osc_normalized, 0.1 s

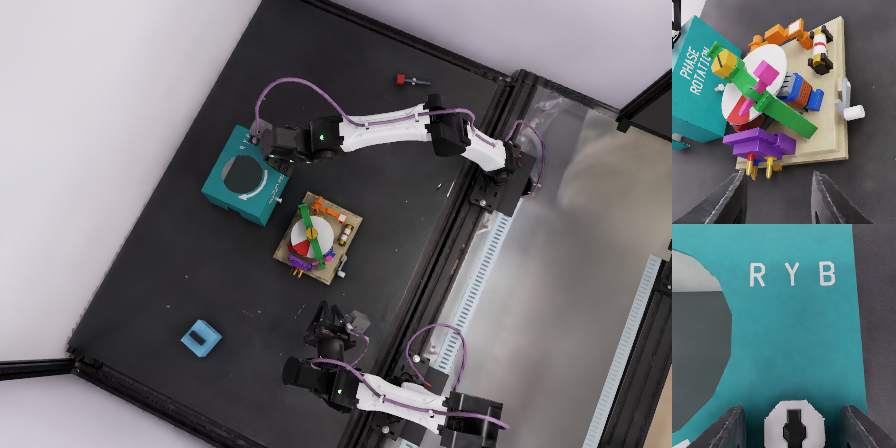R 523 -74 123, 60 1 -80, 1 -100 0, 39. L 238 203 131, 41 -80 -43, -78 -7 -62, 27. Camera 192 275 1369, 9 -20 -98, -90 -43 0

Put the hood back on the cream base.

[-0.003, -0.001, 0.019, 0.000, 0.000, 0.000, 1.00, 0.000, 0.000, 0.000, 0.000, 0.000, 0.000, 0.39]
